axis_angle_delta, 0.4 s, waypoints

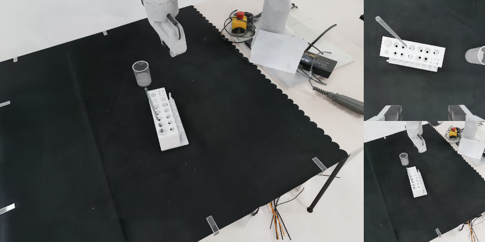R 547 125 304, -5 2 -100, 0 -100 -2, 46. Camera 763 700 748, -23 -55 -81, -90 44 -4

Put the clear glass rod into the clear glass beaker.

position: 12.4 7.6 -1.6; rotation: -0.09 0.99 -0.14 2.5; gripper: 4.2
